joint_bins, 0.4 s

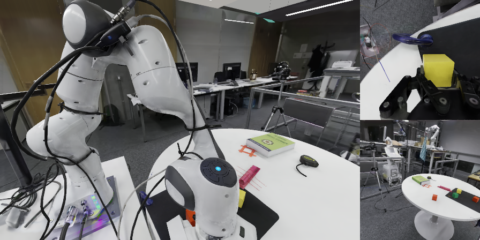R joints -29 26 -23 -135 28 158 -66, 281 -418 40, 0 -1 -100, 18 98 -1, 50. Camera 113 -578 575, 43 82 -37, 88 -48 -3

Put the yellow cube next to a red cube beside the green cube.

167 80 117 101 75 116 186 32
